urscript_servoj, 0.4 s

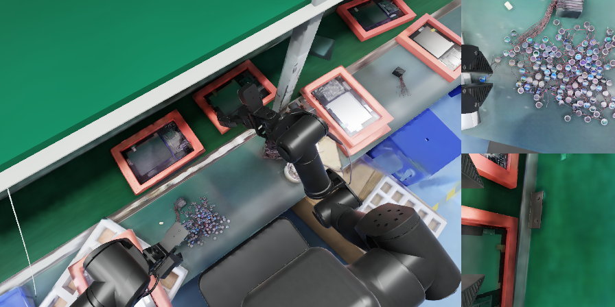R joints -15 -9 -1 -124 -11 79 4, 589 -224 137, 80 13 -58, 16 -99 0, 108. L joints -77 65 -86 -140 74 85 -2, 263 206 36, 2 -5 -100, -97 -23 -1, 14. Camera 207 20 924, 26 -18 -95, -56 -83 0
servoj([-0.2620, -0.1593, -0.0202, -2.1724, -0.1974, 1.3702, 0.0661]) # right
rq_move(0) # right
servoj([-1.3359, 1.1331, -1.5049, -2.4363, 1.2846, 1.4791, -0.0415]) # left
rq_move(223) # left

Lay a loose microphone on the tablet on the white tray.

servoj([-1.3127, 1.1236, -1.5283, -2.4230, 1.2495, 1.4582, -0.0357]) # left
rq_move(221) # left
